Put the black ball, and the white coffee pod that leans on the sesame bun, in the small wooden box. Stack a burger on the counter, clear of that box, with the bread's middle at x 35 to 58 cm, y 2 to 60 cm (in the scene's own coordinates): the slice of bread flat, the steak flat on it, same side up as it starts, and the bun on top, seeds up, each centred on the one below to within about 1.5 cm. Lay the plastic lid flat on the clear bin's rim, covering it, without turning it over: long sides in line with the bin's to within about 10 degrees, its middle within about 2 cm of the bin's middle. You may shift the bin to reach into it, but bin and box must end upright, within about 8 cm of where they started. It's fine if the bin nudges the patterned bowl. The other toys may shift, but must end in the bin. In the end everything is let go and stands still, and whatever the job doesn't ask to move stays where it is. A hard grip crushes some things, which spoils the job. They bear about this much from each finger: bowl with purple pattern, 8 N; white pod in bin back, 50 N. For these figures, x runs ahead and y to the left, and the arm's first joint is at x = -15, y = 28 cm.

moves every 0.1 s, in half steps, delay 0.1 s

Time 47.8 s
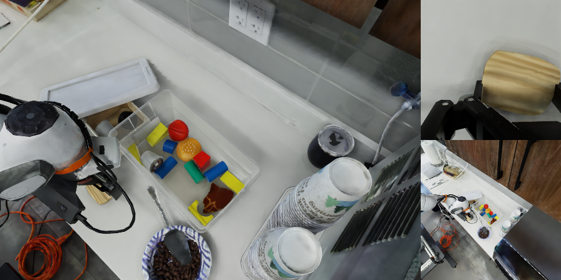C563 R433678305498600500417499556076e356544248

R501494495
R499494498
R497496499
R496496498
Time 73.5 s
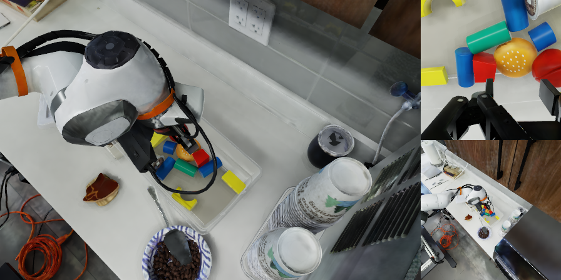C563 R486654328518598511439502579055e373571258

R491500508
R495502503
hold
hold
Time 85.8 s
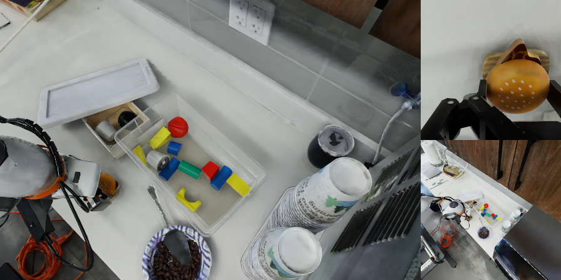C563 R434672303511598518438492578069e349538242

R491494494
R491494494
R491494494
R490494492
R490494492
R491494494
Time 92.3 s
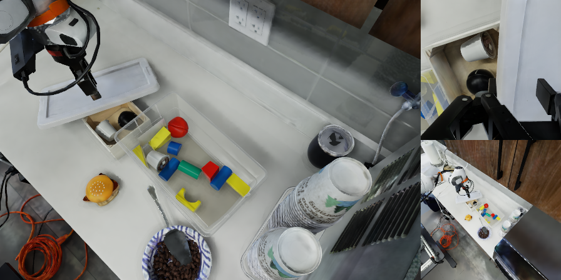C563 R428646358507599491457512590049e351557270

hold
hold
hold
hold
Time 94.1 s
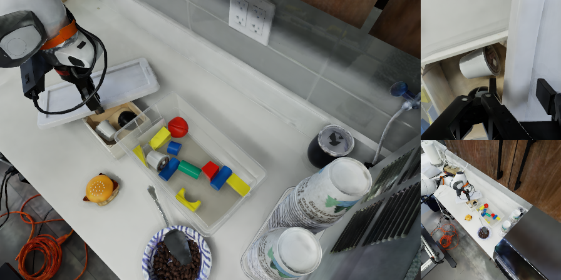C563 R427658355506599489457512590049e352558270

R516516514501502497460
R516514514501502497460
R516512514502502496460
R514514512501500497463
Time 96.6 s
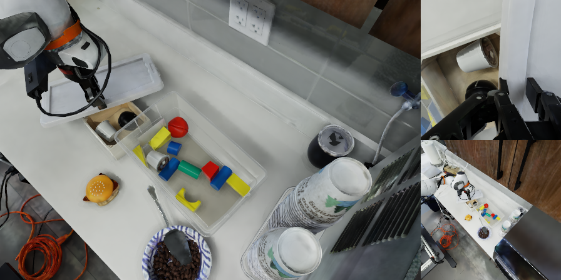C563 R430654356503600497463504593027e353557268

R551370415547554520490
R560392386539564514490
R564432370524572509490
R563460365515578505490
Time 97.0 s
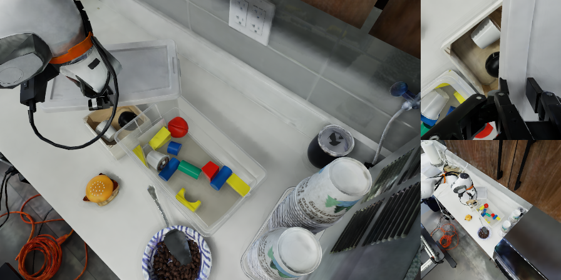C563 R443637345497598519491481598027e355548256

R566476366508582502490
R569480367505582501490
R572478369505582501490
R575476370507582500490
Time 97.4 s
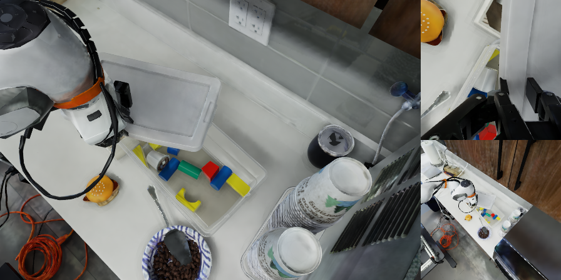C563 R457635324506598520530479593027e354543249

R569478383507574500490
R560482395507566500490
R540504427507550500490
R524524455507536500490
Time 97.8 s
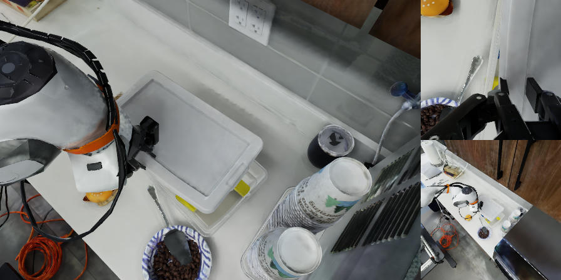C563 R470635305513598516562479576027e355543245

R507538481507520500490
R499546498507512500490
R499538505507506500490
R497524507507504500490
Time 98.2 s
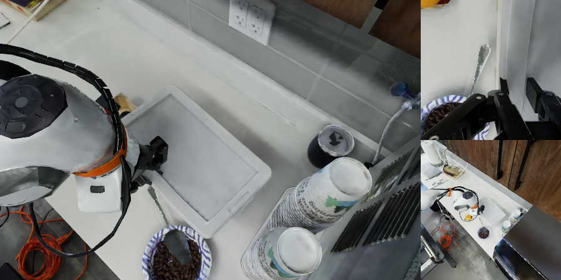C563 R472641300515598515570479569027e356543245

R498512508507502500490
R498506508507502500490
R495502508507502500490
R494500506505502501490
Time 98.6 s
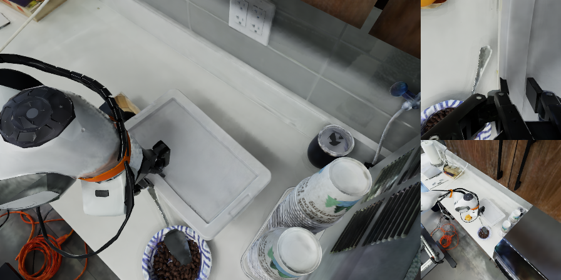C563 R473645300516598515570478568027e357544246

R493500507505502501490
R493500507505502501490
R493500507505502501490
R493500507505502501490
R491500505
R493500504
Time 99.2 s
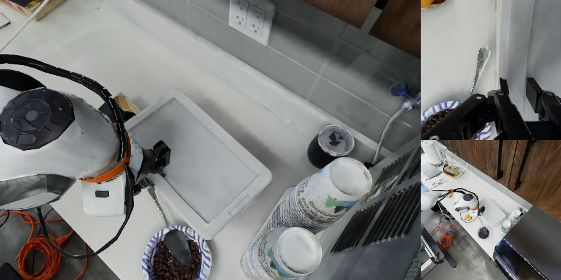C563 R473645300516597517571477567027e357544246

R494498501
R494498501
R495498499
R495498499
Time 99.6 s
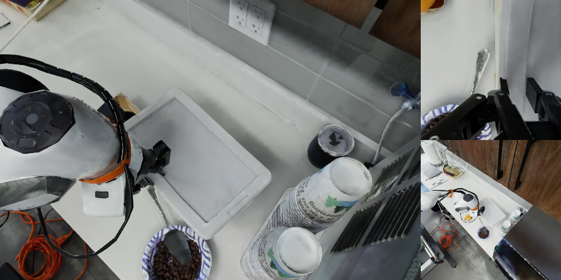C563 R473645301515597518571477566027e357544246

R495498499
R496498498
hold
hold
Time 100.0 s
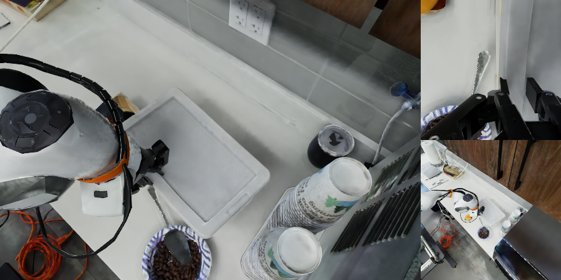C563 R472645301515597518571477566027e357544246

hold
R502498496
R503498498
R503498498
R503498498
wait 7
R501498502500498500519
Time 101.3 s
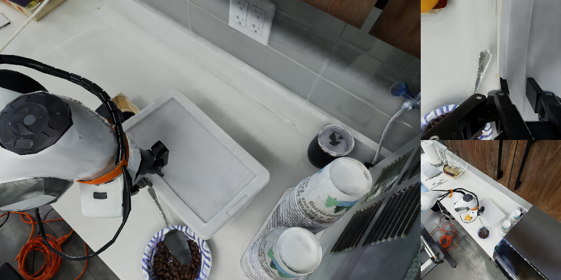C563 R472645300515597518571477567027e357544246

R501498502500500500519
R501498502500500500519
R501496502500500500512
R500468500
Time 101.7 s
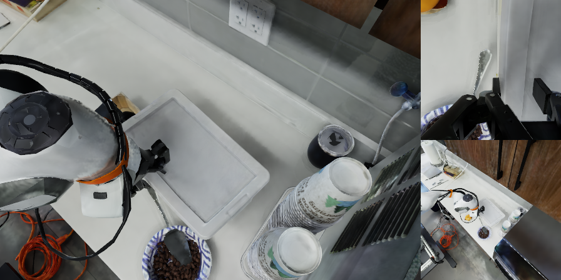C563 R472645300515597518571477567044e357544246

R499442498
R483422484
R464414468
R456430459
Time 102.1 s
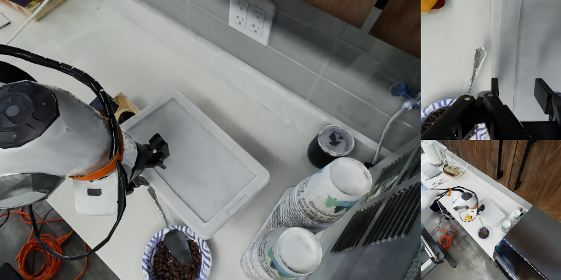C563 R472637300517597519570475567045e354542244

R450450456
R456476466
R467496476
R477506486
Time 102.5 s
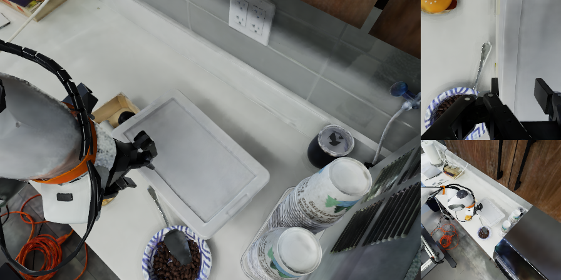C563 R468628296517597520570474566045e349537240

R484510489
R488508491
R489506493
R490504495
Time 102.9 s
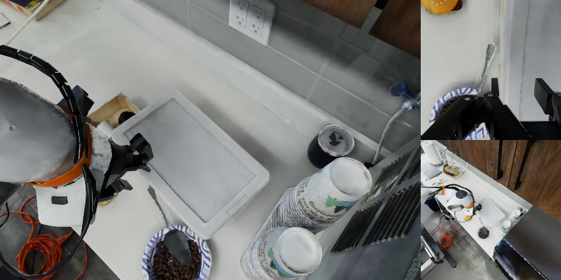C563 R467629295516597519570475567045e348536240

R492500495
R495498496
hold
hold
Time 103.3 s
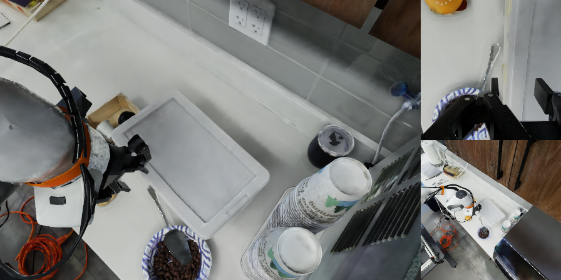C563 R466629294515597518570477567045e348536240

hold
hold
hold
hold
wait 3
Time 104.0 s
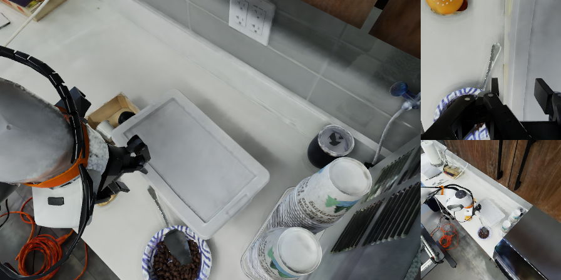C563 R465629294515597518571477567045e348536240

hold
hold
hold
hold
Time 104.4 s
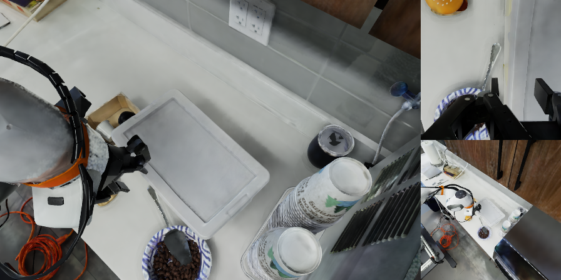C563 R465629294515597518571477567045e348536240

hold
hold
hold
hold
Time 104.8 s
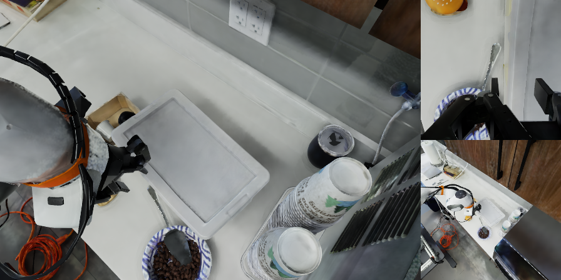C563 R465629294515597518571477567045e348536240

done
